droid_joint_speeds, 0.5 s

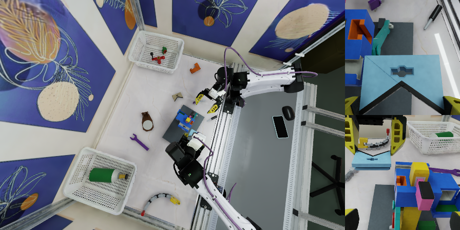R joints 14 42 23 1 -55 -21, 202 -115 210, 34 92 -19, 94 -33 11, 69. L joints -30 81 67 -56 41 65, 202 56 180, -11 -69 -72, -98 20 -3, 62. Camera 293 115 847, 8 -22 -97, -95 -31 -1

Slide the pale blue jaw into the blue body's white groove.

[0.00, 0.00, 0.00, 0.00, 0.00, 0.00, 0.24, 0.01, 0.09, 0.06, -0.02, 0.02, 0.06, 0.78]
